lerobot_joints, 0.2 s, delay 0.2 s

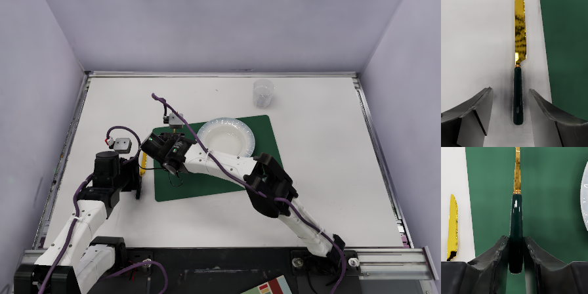R joints 62 137 118 -38 37 51, 339 160 74, 74 11 -67, 4 -99 -12, 14. L joints -3 53 23 -14 0 -5, 255 288 64, 72 -3 -69, 1 -100 6, 39. Camera -166 6 953, 51 0 -86, 0 -100 0
{"right_j1.pos": 61.6, "right_j2.pos": 137.2, "right_j3.pos": 118.3, "right_j4.pos": -38.0, "right_j5.pos": 37.1, "right_j6.pos": 51.2, "right_grip.pos": 17, "left_j1.pos": -2.9, "left_j2.pos": 53.0, "left_j3.pos": 23.1, "left_j4.pos": -14.0, "left_j5.pos": -0.1, "left_j6.pos": -5.2, "left_grip.pos": 45}

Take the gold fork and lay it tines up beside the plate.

{"right_j1.pos": 62.1, "right_j2.pos": 140.2, "right_j3.pos": 116.9, "right_j4.pos": -40.3, "right_j5.pos": 41.2, "right_j6.pos": 51.0, "right_grip.pos": 0, "left_j1.pos": -5.0, "left_j2.pos": 53.1, "left_j3.pos": 24.0, "left_j4.pos": -15.8, "left_j5.pos": -3.6, "left_j6.pos": -4.2, "left_grip.pos": 46}
